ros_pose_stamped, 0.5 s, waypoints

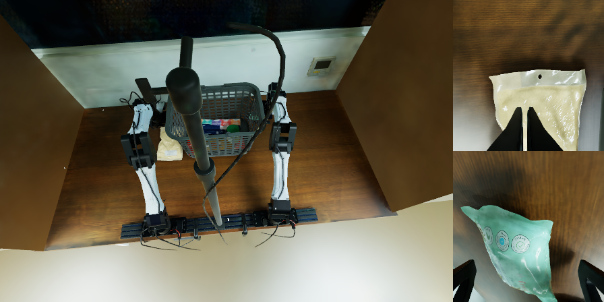R 580 -277 37, 31 22 -92, -95 12 -29, 94. L 528 271 91, 27 -9 -96, -5 -100 8, 5. Camera -164 -29 1014, 47 -3 -88, -8 -100 -1
right_pose: {position: {x: 0.5800, y: -0.2767, z: 0.0374}, orientation: {x: -0.664, y: 0.722, z: -0.023, w: 0.192}}
right_gripper: {position: 0.0943}
left_pose: {position: {x: 0.5278, y: 0.2714, z: 0.0910}, orientation: {x: 0.989, y: -0.019, z: 0.139, w: 0.041}}
left_gripper: {position: 0.0049}

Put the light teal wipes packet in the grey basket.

right_pose: {position: {x: 0.5891, y: -0.2711, z: 0.0245}, orientation: {x: -0.656, y: 0.728, z: -0.015, w: 0.198}}
right_gripper: {position: 0.0946}
left_pose: {position: {x: 0.5279, y: 0.2715, z: 0.0910}, orientation: {x: 0.989, y: -0.019, z: 0.140, w: 0.041}}
left_gripper: {position: 0.0037}
